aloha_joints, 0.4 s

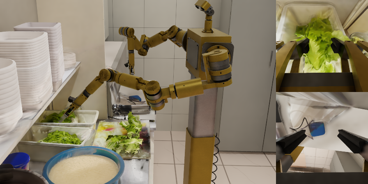R joints -54 34 89 -113 74 136 44, 364 -462 89, -1 1 -100, 0 -100 -1, 91. L joints 14 84 -27 -35 -42 52 -33, 809 189 99, 65 -23 -72, -26 -96 7, 49. Camera 556 1836 842, -10 -93 -34, -99 10 0
[0.246, 1.471, -0.464, -0.608, -0.736, 0.915, -0.579, 0.54, -0.942, 0.598, 1.547, -1.974, 1.294, 2.369, 0.767, 1.00]

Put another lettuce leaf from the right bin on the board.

[0.259, 1.361, -0.502, -0.954, -0.665, 1.132, -0.719, 0.54, -0.942, 0.598, 1.547, -1.974, 1.294, 2.369, 0.767, 1.00]
